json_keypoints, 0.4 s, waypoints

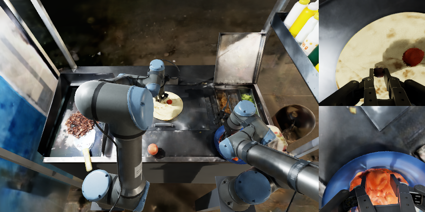R 285 -306 257, 0 0 -100, 81 -59 0, 46. L 546 75 254, 0 0 -100, -40 -91 0, 21. Camera -114 38 1181, 55 3 -83, 2 -100 -2
{"right": {"points": [284.5, -306.7, 377.5, 258.0, -287.0, 257.5, 311.3, -325.8, 257.5]}, "left": {"points": [545.6, 74.5, 374.5, 537.7, 55.9, 254.4, 554.2, 93.2, 254.5]}}

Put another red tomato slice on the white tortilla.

{"right": {"points": [284.7, -306.8, 369.7, 258.3, -287.4, 249.7, 311.2, -325.7, 249.6]}, "left": {"points": [544.8, 74.5, 366.6, 537.6, 58.1, 246.6, 552.0, 90.7, 246.6]}}
